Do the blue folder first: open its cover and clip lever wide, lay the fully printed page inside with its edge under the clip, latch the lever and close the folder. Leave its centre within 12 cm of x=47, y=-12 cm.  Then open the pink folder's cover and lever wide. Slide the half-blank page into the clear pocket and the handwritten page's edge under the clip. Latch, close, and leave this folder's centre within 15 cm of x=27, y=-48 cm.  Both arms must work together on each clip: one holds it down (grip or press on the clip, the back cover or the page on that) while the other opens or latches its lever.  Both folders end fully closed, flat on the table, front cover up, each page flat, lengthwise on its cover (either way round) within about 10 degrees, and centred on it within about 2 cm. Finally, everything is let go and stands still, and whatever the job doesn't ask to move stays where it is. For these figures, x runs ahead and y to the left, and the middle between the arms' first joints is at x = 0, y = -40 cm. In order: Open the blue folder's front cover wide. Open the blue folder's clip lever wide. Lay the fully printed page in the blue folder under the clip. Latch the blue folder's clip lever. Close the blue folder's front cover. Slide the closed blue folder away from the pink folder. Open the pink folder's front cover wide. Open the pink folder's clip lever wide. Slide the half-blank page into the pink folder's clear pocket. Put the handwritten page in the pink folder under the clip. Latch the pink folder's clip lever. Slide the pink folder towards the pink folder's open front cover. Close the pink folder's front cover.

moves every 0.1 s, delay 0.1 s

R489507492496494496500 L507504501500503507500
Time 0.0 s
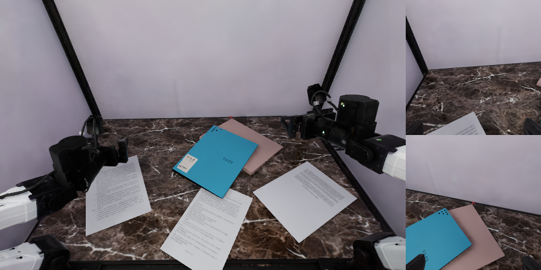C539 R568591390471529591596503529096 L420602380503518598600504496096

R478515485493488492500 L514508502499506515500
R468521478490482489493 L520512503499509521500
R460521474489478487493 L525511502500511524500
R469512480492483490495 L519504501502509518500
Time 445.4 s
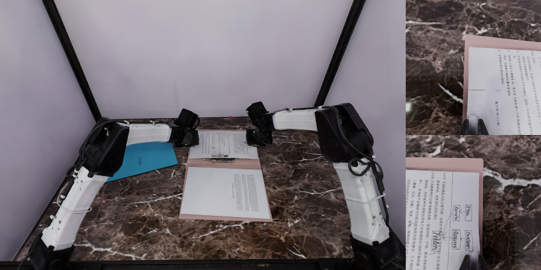C539 R553655428504586550600499494009 L480654434516573566598483496008

R502500498 L499502498
L499502499
L499502499
L499502499
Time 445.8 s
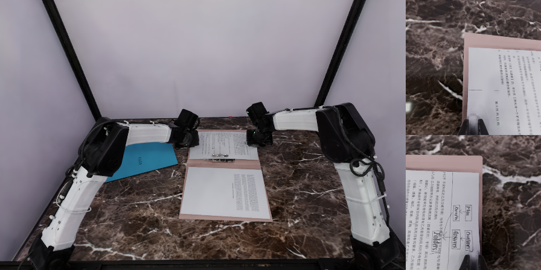C539 R553655427504586550600499494009 L480654433516573566598483496008

L499502499
hold
hold
hold
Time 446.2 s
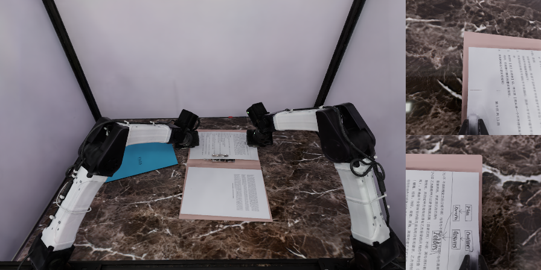C539 R553656427504586550600499493009 L480654433516573566598483495008

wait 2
R500500500500500500514 L499500500500499501514
R500499500500500500510 L499499500500499501511
R500500500500500500526 L499498500500500501527
R498500500500499501517 L502498499499501500517
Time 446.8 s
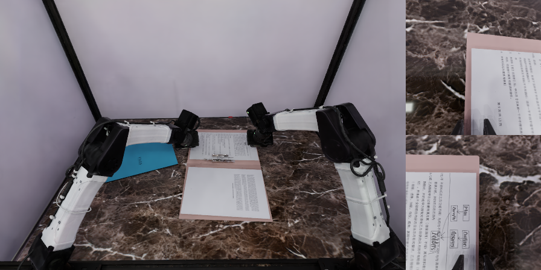C539 R554655427506586551600497493021 L479654433514573567599485497021

R497500500500499502512 L503498499499502499512
R496500500 L504498499
R497486497 L503483496
R498472494 L501468493
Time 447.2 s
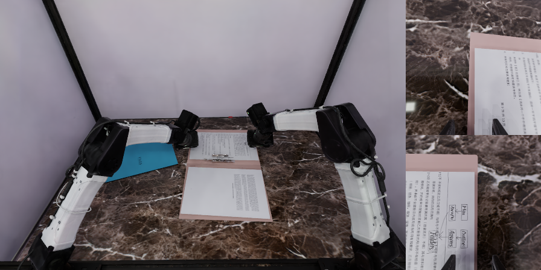C539 R554656427507586551600497492035 L478654433512573567599486498036

R499465490499496502500 L500459489497503495500
R499463488498494502500 L500455487496505492500
R496476486496487503495 L500467484490509487510
R493490485493480503495 L501483481484512484511
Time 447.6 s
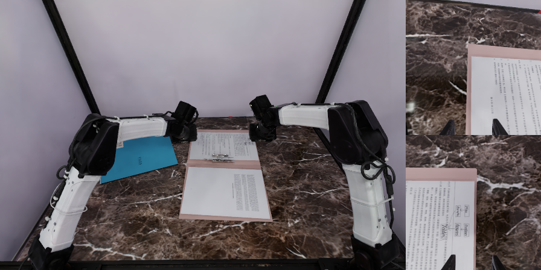C539 R554644425504585553600499494035 L478642431516573567598483496037

R491500484492474503492 L500498478480514482514
R493507483492471504495 L500505475477515480508
R492508481493470505492 L504504470477516478511
R489506481495469506495 L509499467478517475507
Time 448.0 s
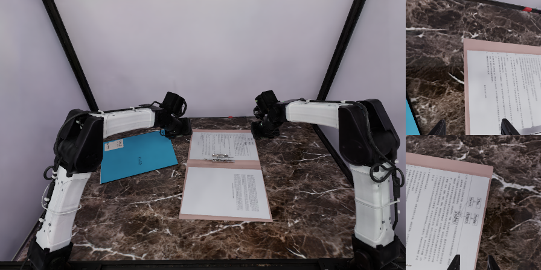C539 R553642422491587549599502513026 L474638428531578555595469492054

R486502482498468507493 L511494467479517474512
R484501483500468508500 L512492467480517473508
R484501484502468509493 L512492467480517472512
R484501486504468510495 L511494466479517472507
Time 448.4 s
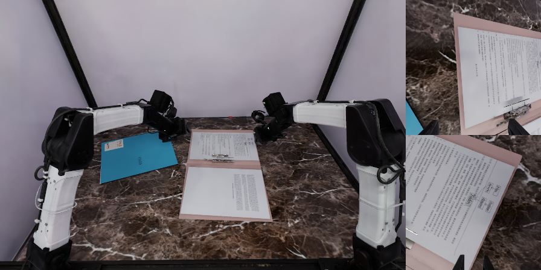C539 R551643416476588541592507538018 L473637422551578537586449490067

R483502487506468511493 L511495466480517471511
R482501487507468512495 L509494467480516470506
R482501487509469513495 L509495468481516469505
R482500487510469514500 L510492470482515468500
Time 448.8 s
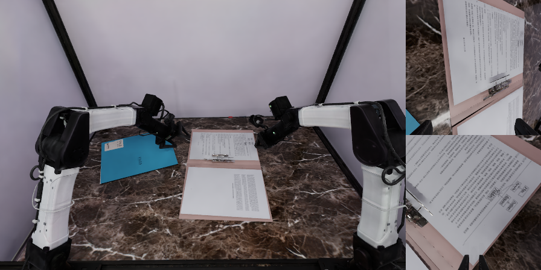C539 R549645411460585535579512560009 L472638414569570518572431493079

R482500486511470514500 L511490473484515467500
R482499487512470515500 L510493474484515467500
R482499487514471515494 L510494480488513473500
R483499488514471516494 L509497486491510480500
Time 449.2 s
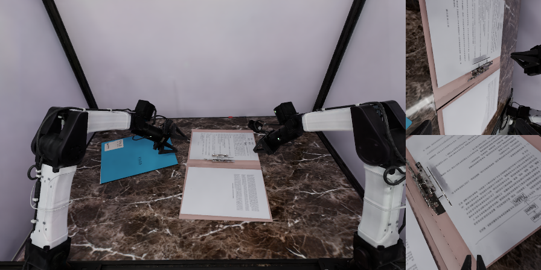C539 R546647407445578530561514578003 L472637409584554504554416498080

R486498491512478513500 L509501490493508487500
R486498493512480513500 L507506492494506490500
R487501492510482513500 L506509491493506492500
R488504490509482513500 L505510492493505493500
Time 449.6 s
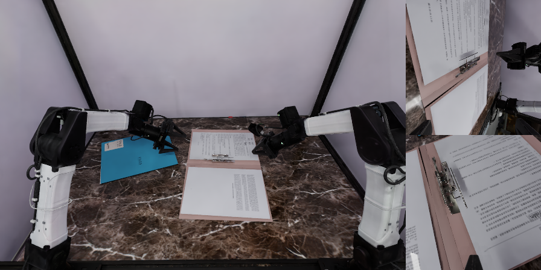C539 R544647405434570527545509589000 L472634408589546501546411498080

R490505491509482513500 L504510492494505494500
R491508491509482512500 L503505494496504495500
R490511489509482512500 L502498496498503496500
R491514490506485511500 L502494498500502497500
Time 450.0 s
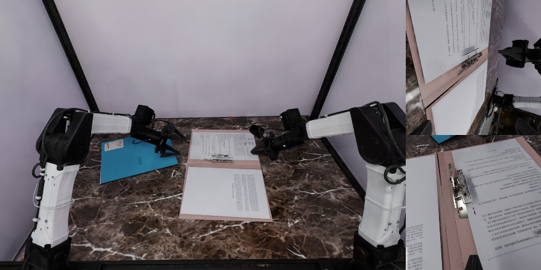C539 R542645404425562525533501594000 L473637406591542495542409502080

R493516490502489509500 L501496499
R494515492499492507500 L500497500
R496514493497494505500
R496513494497495505500
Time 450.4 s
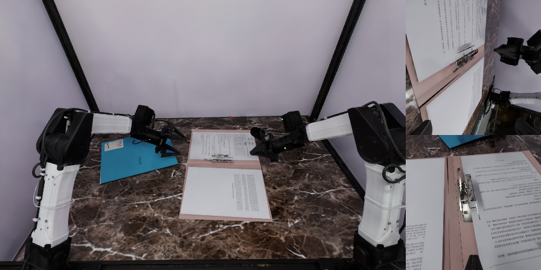C539 R541645403421557523526496597000 L474636406592540494540408502080

R497514494496495504500
R497513495496496504500
R498508496497497503500
R498501498
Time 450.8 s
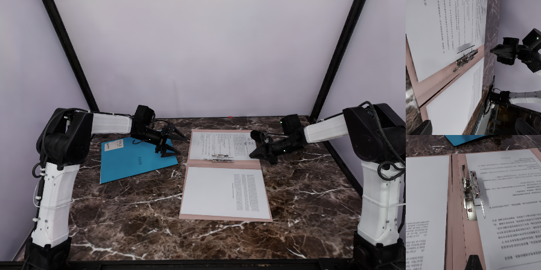C539 R541649401419555519523500597000 L474636406592540494540408502080

R498496500
R499496501
R500497502
R500497502
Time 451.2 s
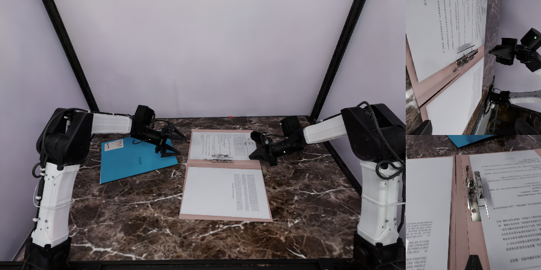C539 R540649401418554517521501598000 L474636406592540494540408502080

R500498502
R500498502
R500498502
R500498502
R500498502
R500498502
R500498501
R501499501
hold
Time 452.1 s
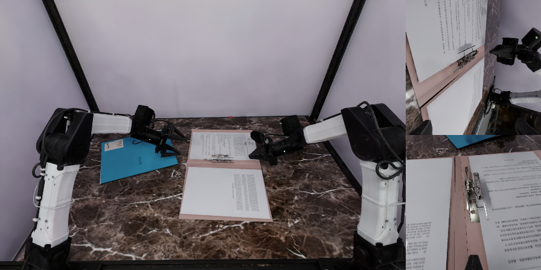C539 R540649401417554518521500598000 L474637406591540494540409501080

hold
R502511501 L511504500
R503522502 L522509500
R504528502 L531513500
R504533501 L540518498
R505535496497501497500 L541525498
R506535492495502496500 L538530500497499501500
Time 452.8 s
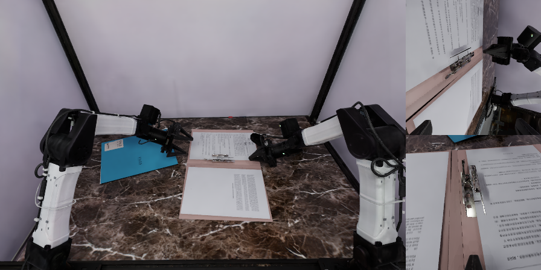C539 R541654402418554518522500598000 L481637405591540494540408498080

R508537487493503494500 L531528503497498501500
R510540484491503492500 L525522505498498500500
R511540483490503492500 L520514506
R510537484491503492500 L515510505
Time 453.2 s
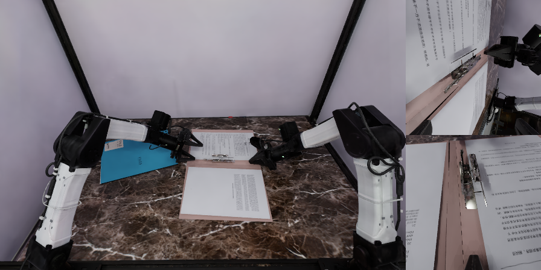C539 R541657402419555518522501597000 L489643404591541493542409500080

R511540482490503491500 L512510504
R512543481489503491500 L511512502
R512546479488503490500 L512513502
R513548478487504489500 L512514501
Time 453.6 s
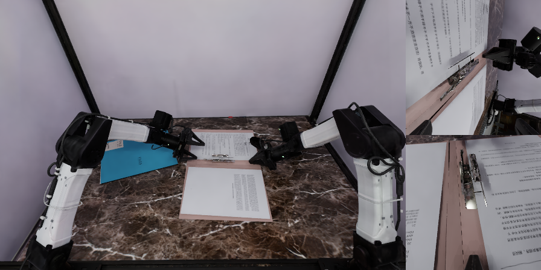C539 R541657402419555518522501597000 L491643405591541494541409500080

R514551477486504489500 L512513500
R515553476485504488500 L511513500
R516555475485504488500 L511512501
R516555475485504487500 L510512501
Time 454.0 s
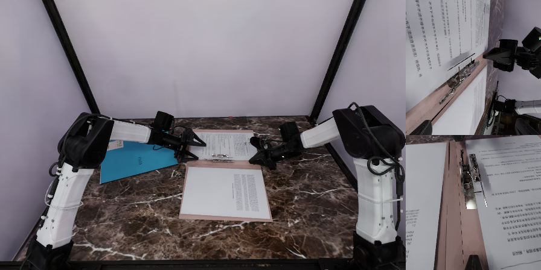C539 R541657402419555518522501597000 L492644405591541494541409500080

R515555475485504487500 L509512501
R515555475485504487500 L508511500
R515555475485504487500 L508511500
R516555475485504487500 L507510500
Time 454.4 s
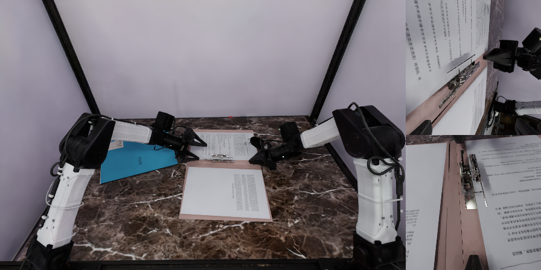C539 R541657402418555518522501597000 L493645405591541494541409500080

R515555475485504487500 L504506500
R516555475485504487500 L502501501
R516555475485504487500 L500497502
R515555475485504487500 L499497501
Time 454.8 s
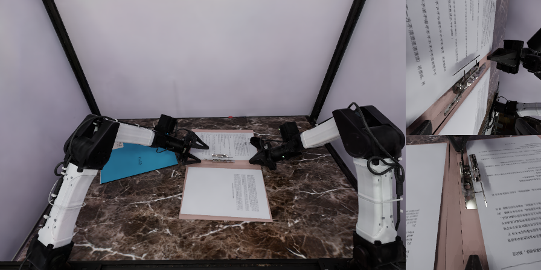C539 R541657402418555518522501598000 L495647405591541494541409501080

R515555475485504487500 L499498501
R515555475485504487500
R516555475485504487500
R515555475485504487500
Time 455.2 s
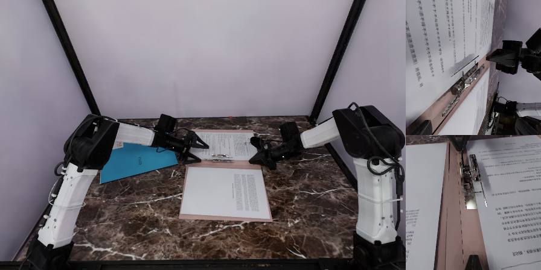C539 R541657402418555518522501598000 L495647405591541494541409501080

R515555475485504487500
R515555475485504487500
R515555475485504487500
R515555475485505487500 L500500501
R516555475485505487500 L502500502
R516555475485504487500 L503501503
R515555475485504487500 L504503502
R515555475485504487500 L503506500
R516555475485505487500 L502510498497500502500
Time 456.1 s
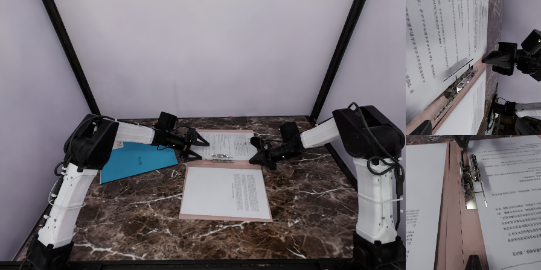C539 R541657402418555518522501598000 L496645406592540495540408499080

R516555475485505487500 L501511497497500502500
R516555475485504487500 L501511496497500502500
R515555475485504487500 L501511496497500502500
R515555475485504487500 L501510496497500501500
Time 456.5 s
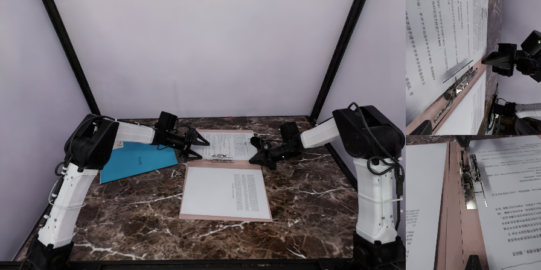C539 R541657402418555518522501598000 L496645407592540495540408499080

R515555475485504487500 L501510496497500501500
R516555475485505487500 L501508496
R515555475485505487500 L501505496
R515555475485504487500 L501502497
